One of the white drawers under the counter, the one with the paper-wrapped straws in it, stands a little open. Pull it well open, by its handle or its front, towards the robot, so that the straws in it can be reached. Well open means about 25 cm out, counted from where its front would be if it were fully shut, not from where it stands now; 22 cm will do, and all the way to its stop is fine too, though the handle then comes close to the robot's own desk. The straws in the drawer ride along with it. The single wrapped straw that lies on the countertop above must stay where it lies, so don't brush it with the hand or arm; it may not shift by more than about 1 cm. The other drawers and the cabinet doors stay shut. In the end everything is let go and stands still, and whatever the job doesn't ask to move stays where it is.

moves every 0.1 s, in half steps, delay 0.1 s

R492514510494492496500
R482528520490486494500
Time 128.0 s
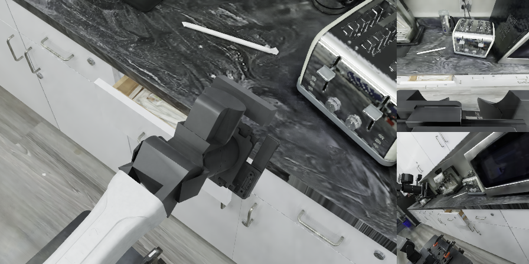C558 R513690357548567556577498436073

R465558537480472488491
R455588549470462484491
R447620555458452479490
R447632561452448475500
R449642567450444471488
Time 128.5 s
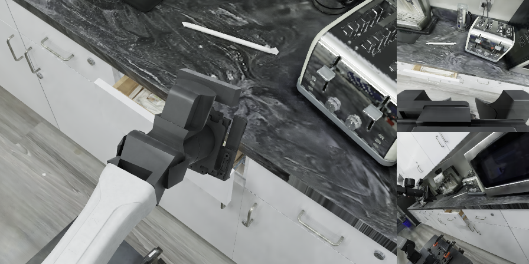C558 R503699366541569560588487455057

R449646567450442469500
R451642565451442467488
R451636565453442465500
R449634565455440465488
R449636563453440465500
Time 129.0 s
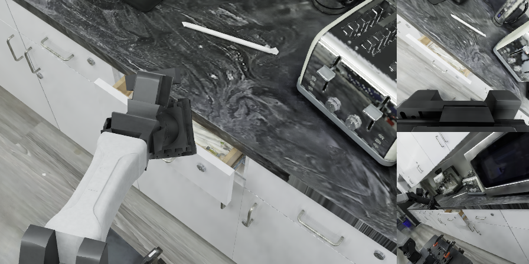C558 R490722382530579554594465498040

R449638561453440465490
R449632563453438465500
R453612567461440467500
R455594569466444469500
R465580555472452474500
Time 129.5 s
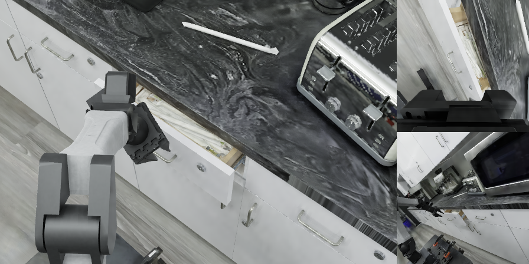C558 R477746395526587541579456543031

R471574544472458476500
R482562524476468480500
R488552514478476484500
R496540498482484488500
R500532492486490490500
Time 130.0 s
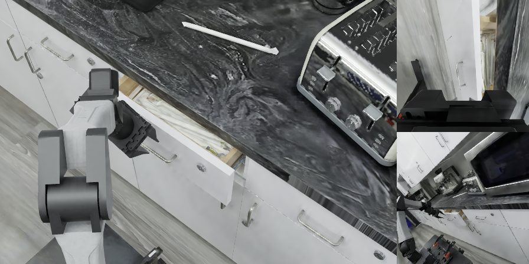C558 R471755404526589538564454562031

R502528484486492492500
R502530484486494494500
R500530484486494494500
R500530484486496494500
R500528484488496496500
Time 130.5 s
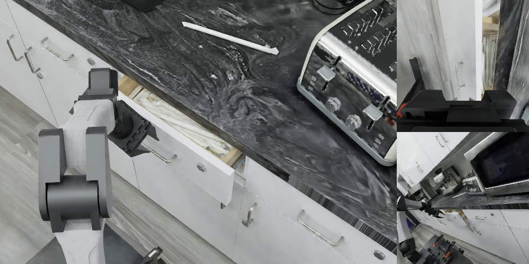C558 R472756405527588538561454564031

R498518486490498498500
R500508490494498498500
R500502492
R500502492
R500502494
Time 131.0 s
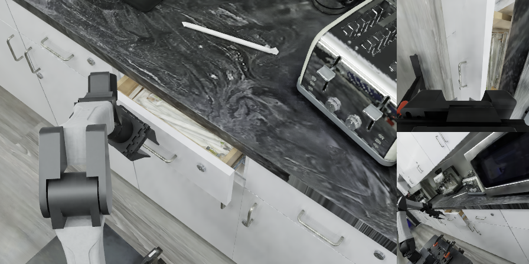C558 R472759404528589535559455567031

R500502496
R500502496
hold
hold
R492526520
R485550542498498502500
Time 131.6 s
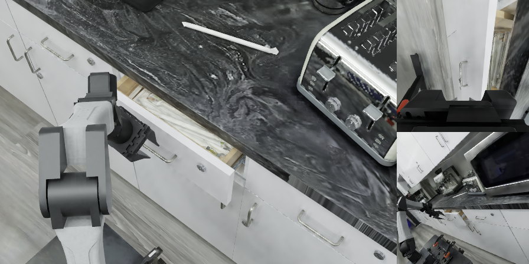C558 R472759404528590534559456568031

R477570560496496502500
R475574564
R477562554498496502500
R481552546
R487538534
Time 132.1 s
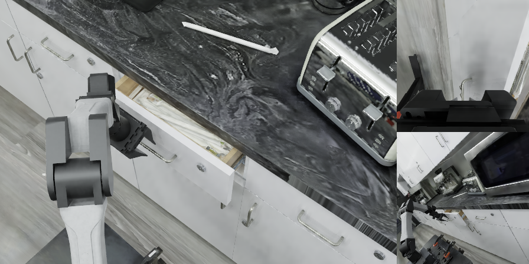C558 R468773413528591531557458571031

R490530526500498502500
R494520516
R494512510
R496506506
R496502506
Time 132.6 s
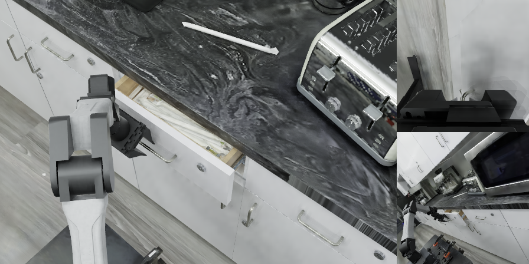C558 R467779416528591531557459571031

R496502506
R496502506
R496502506502498502470
R496502506502498502470
R496502508502498502482
R494502506502500502495
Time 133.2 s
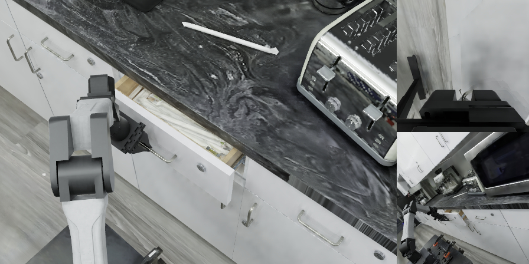C558 R467779416528591531556458572006

R496502506502500502495
R496502506502500502495
R496502506
R496502506
R498502506
R498500506
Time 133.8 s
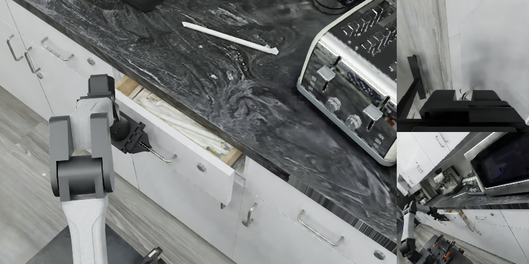C558 R467779416528591530556459572006

R498500506
R498500506
R498500506
R498500506
R488500494
R480500482
R461500453
R441500425
R414500391498498506495
R392500362490498508495
R378500346484498510495
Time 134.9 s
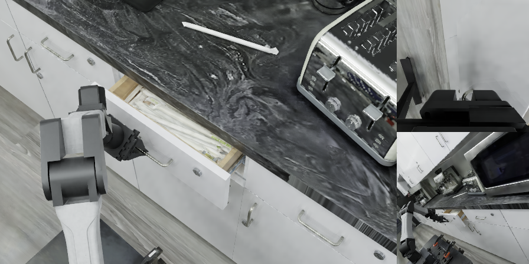C558 R464779412532587538554450567006

R375498340484500512495
R382498350486500512495
R392498362488500512495
R412498389490500512495
R425496407492500514495
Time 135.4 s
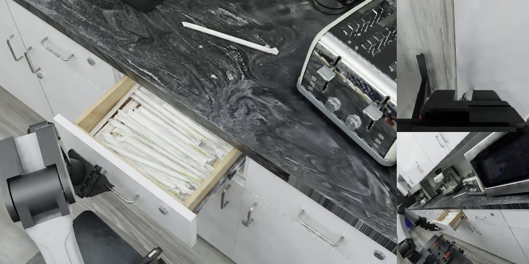C558 R445779389534587535553451570006

R443496429494500514495
R455496445494500514495
R480496476494500514495
R500496500494500514495
R500496504494498514495
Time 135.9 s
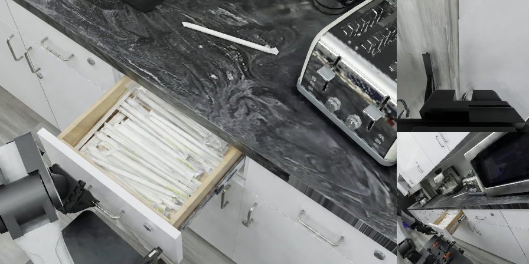C558 R439779381534588534553452570006

R498494502494498514495
R496494502496496514495
R496494502498496512495
R496494502498496512495
R496494502498496512495
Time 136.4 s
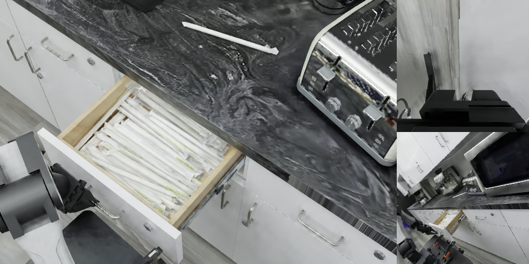C558 R439779381533588533554454570006

R496494502498496512495
R496494502498496512495
R498496500498496512514
R500496500498496512512
R498484498498496512511
R502468492498500506500
R500432480
R494400472
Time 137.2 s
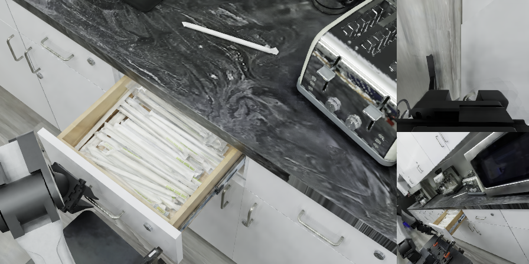C558 R438779381529590533555457572018

R493372460498502502513
R491362450500504502513
R499384446496504500540
R509410444494506498533
R519444452492508496523
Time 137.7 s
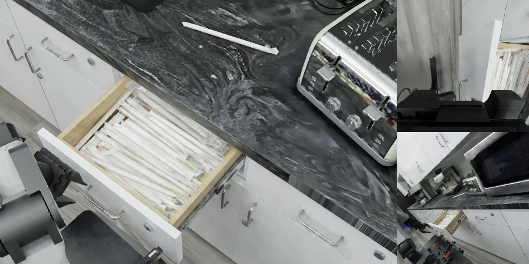C558 R433761379525590536554456572053

R521462462492508496500
R518470470494508496500
R516470478498506498500
R514470482500506498500
R512470484
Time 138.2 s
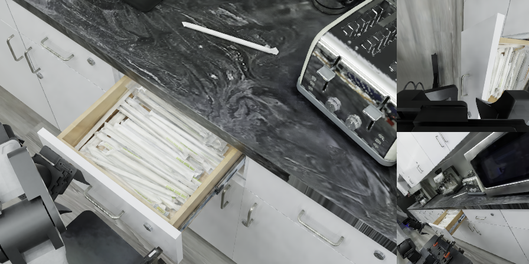C558 R433759375527591532554458573065

R512472486
R510480490
R510492492
R510502492
R508504494
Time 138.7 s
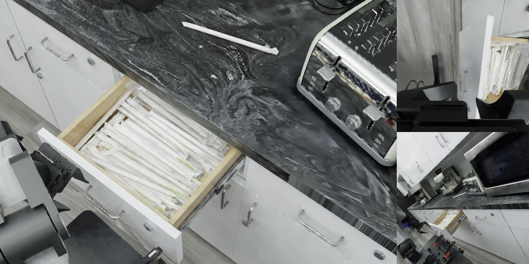C558 R434755374527591533556458571065

R508504496
R506504496
R506504498
R504504498
hold
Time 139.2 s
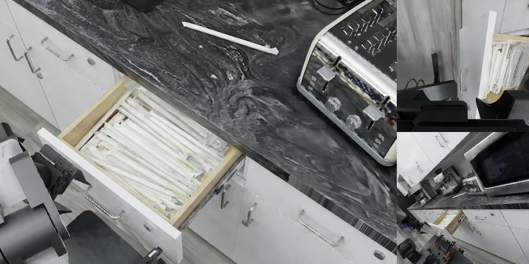C558 R435755373528591532556458571065

hold
hold
hold
hold
hold
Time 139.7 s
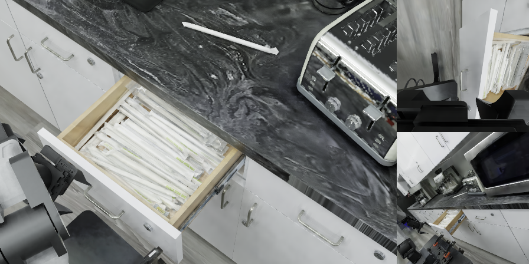C558 R435755373528591532556458572065

hold
hold
hold
hold
hold
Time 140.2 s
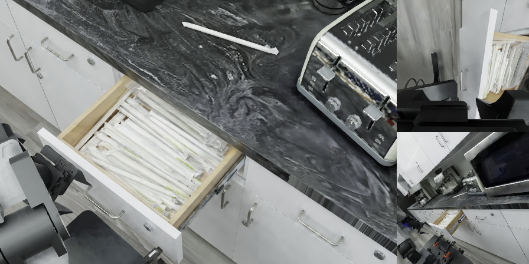C558 R435755373528591532556458572065

hold
hold
hold
hold
hold
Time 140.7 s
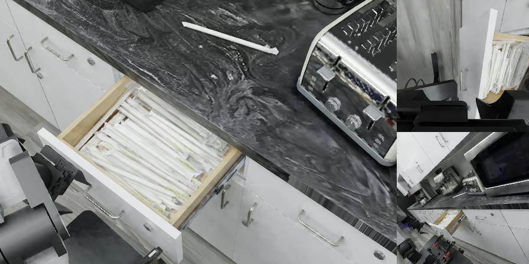C558 R435755373528591532556458572065

done
